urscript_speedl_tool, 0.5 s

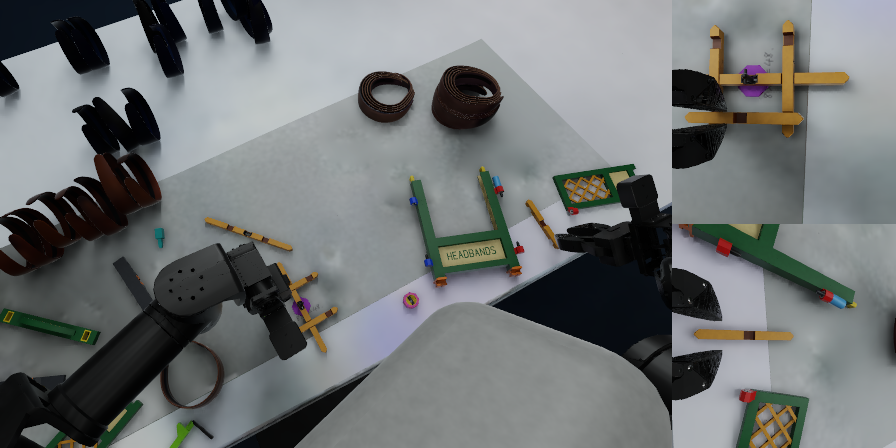R 500 822 312, -21 87 46, 91 0 41, 30. L -126 834 163, 0 100 1, -87 0 -50, 12. Camera 872, 0 93 38, 100 0 0

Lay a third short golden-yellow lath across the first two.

speedl(in_tool([0.000, 0.000, 0.000, 0.00, 0.00, 0.00]), a=5) # right
rq_move(172) # right
speedl(in_tool([0.002, 0.001, 0.015, 0.00, 0.00, 0.00]), a=5) # left
rq_move(255) # left
